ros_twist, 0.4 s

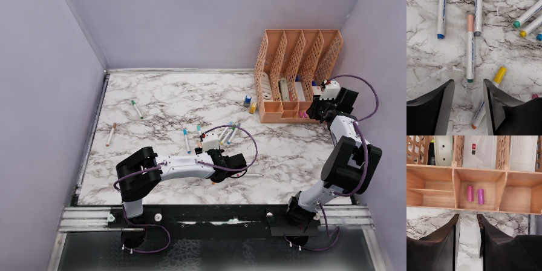R 419 -432 127, 80 5 -60, 6 -100 -1, 21. L 215 26 78, 74 20 -64, 26 -96 0, 38. Camera -160 44 959, 48 -1 -88, -1 -100 0

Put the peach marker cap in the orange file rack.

right_twist: {linear: {x: 0.000, y: 0.000, z: 0.000}, angular: {x: 0.00, y: 0.00, z: 0.00}}
right_gripper: {position: 0.021}
left_twist: {linear: {x: 0.067, y: 0.005, z: -0.086}, angular: {x: -0.03, y: -0.02, z: -0.01}}
left_gripper: {position: 0.038}
